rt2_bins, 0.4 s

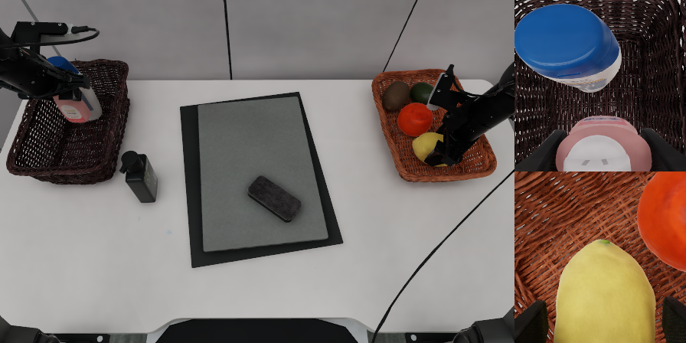R 407 -382 62, 11 17 -98, 86 -50 1, 73. L 473 382 155, 40 0 -92, -1 -100 0, 47. Camera -3 2 688, 49 0 -87, 0 -100 0

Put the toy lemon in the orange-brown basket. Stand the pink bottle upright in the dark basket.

0 128 128 144 128 128 127 67 128 130 96 128 129 130 245
